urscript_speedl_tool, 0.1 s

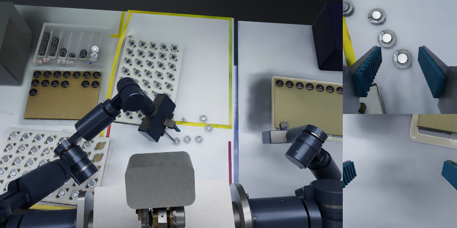R 396 1099 378, -2 96 29, 100 0 4, 91. L 15 1122 399, 51 82 -24, -42 0 -91, 39. Camera 1155, 0 92 40, 100 0 0

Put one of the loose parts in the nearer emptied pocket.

speedl(in_tool([0.000, 0.000, 0.000, 0.00, 0.00, 0.00]), a=5) # right
rq_move(1) # right
speedl(in_tool([-0.012, 0.012, 0.052, 0.00, 0.00, 0.00]), a=5) # left
rq_move(127) # left
